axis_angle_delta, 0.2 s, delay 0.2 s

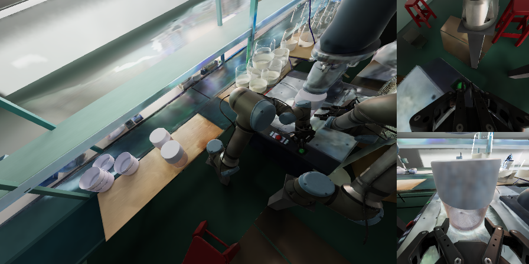R 592 -282 108, 38 82 -43, 91 -42 0, 88. L 304 -234 42, -38 -29 -88, -31 94 -17, 16. Camera -327 -4 966, 41 47 -79, 48 -84 -25

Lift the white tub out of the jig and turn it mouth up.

right rotation: -0.26 0.31 -0.91 0.1
left position: 6.3 9.5 4.9; rotation: -0.15 0.40 0.90 20.8; gripper: 5.5
